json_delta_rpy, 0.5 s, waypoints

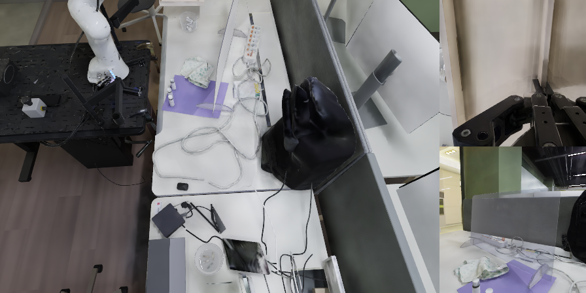R 387 561 148, -3 1 -100, 4 100 1, 5. Camera 507 -1047 1150, 3 45 -89, 100 -7 0

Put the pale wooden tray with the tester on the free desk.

{"arm": {"position": {"x": 25.2, "y": 63.9, "z": -50.3}, "rotation": {"roll": -0.3, "pitch": -1.2, "yaw": -1.0}, "grip": 0.00}}
